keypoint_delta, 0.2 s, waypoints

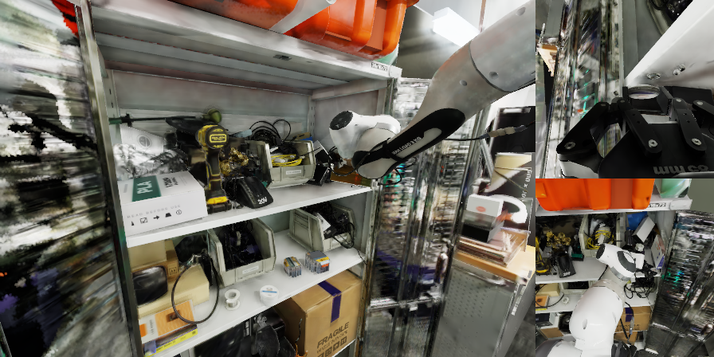R 383 186 806, 52 64 56, -73 0 68, 42. Camera 529, 0 22 98, 100 -1 0

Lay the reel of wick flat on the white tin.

R501498494470500530528501474
